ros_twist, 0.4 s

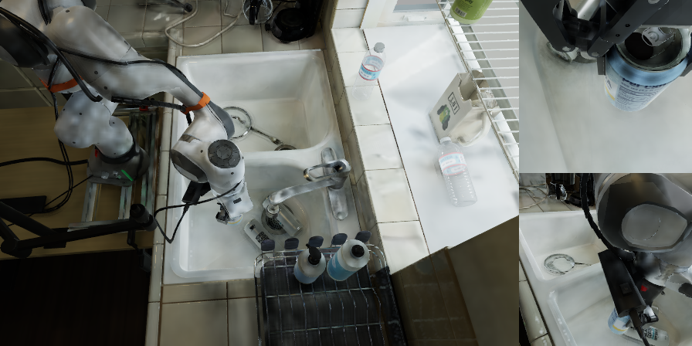R 362 -256 -28, -3 3 -100, -39 -92 -1, 66. Camera 418 -627 931, 4 45 -89, 100 -9 0

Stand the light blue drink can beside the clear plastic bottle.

twist: {linear: {x: 0.000, y: 0.000, z: 0.001}, angular: {x: 0.00, y: 0.00, z: 0.00}}
gripper: {position: 0.066}
